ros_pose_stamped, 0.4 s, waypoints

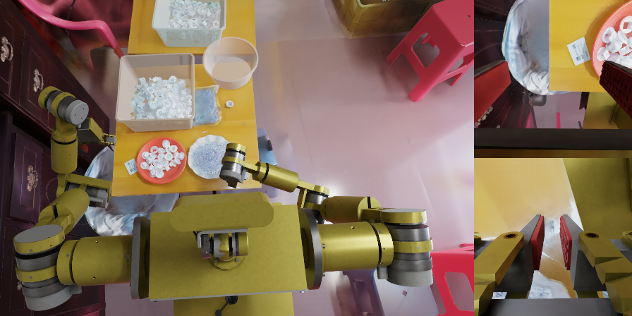R 305 -34 16, 0 1 -100, -93 36 0, 16. L 402 446 182, -3 2 -100, 2 -100 -2, 83. Camera -41 -17 1286, 33 -2 -94, -6 -100 0
right_pose: {position: {x: 0.3051, y: -0.0339, z: 0.0160}, orientation: {x: -0.564, y: 0.826, z: 0.004, w: 0.002}}
right_gripper: {position: 0.0159}
left_pose: {position: {x: 0.4015, y: 0.4461, z: 0.1817}, orientation: {x: -1.000, y: -0.010, z: 0.013, w: 0.009}}
left_gripper: {position: 0.0830}

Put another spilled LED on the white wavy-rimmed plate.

right_pose: {position: {x: 0.3066, y: -0.0345, z: 0.0151}, orientation: {x: -0.565, y: 0.825, z: 0.002, w: 0.003}}
right_gripper: {position: 0.0039}
left_pose: {position: {x: 0.4025, y: 0.4461, z: 0.1837}, orientation: {x: -1.000, y: -0.009, z: 0.013, w: 0.009}}
